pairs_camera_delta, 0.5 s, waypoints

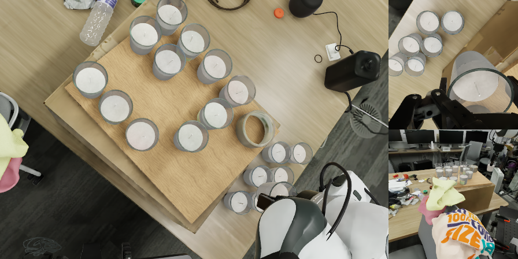R 186 150 817, -26 -3 97, -97 -3 -26, 67. Camera 1114, 26 -12 -96

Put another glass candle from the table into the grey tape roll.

position x=+0 y=-137 z=-45 rotation rx=-2.9 ry=+0.1 rz=+0.6 grip=-41
